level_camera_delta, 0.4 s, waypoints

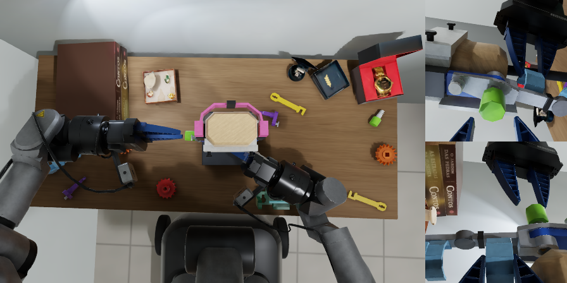R -7 700 43, -87 -9 48, 1 -99 -16, 22. L -106 656 59, 100 1 -2, -1 99 -17, 31. Camera 858, -4 100 6, 100 4 0

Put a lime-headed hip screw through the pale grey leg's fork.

R499503498499500500487 L499500496432497500501
